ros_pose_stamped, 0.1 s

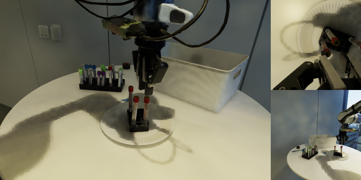R 366 -213 137, -1 3 -100, 65 76 1, 30. Camera -57 -355 346, 83 34 -44, 39 -92 3
pose: {position: {x: 0.3658, y: -0.2127, z: 0.1367}, orientation: {x: -0.348, y: -0.937, z: -0.012, w: 0.012}}
gripper: {position: 0.0301}

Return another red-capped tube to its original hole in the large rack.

pose: {position: {x: 0.3628, y: -0.2176, z: 0.1339}, orientation: {x: -0.345, y: -0.939, z: -0.002, w: 0.003}}
